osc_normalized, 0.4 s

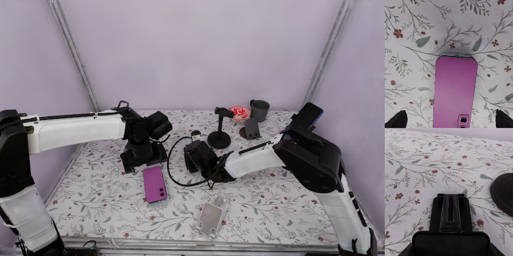R 380 12 62, 83 24 -50, 28 -96 0, 69. L 273 182 119, 27 8 -96, 38 -93 2, 93. Camera -174 4 668, 76 3 -64, 2 -100 -2

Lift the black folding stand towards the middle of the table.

[0.005, 0.002, 0.010, 0.000, 0.000, 0.000, -0.20, 0.000, 0.000, 0.000, 0.000, 0.000, 0.000, -0.99]
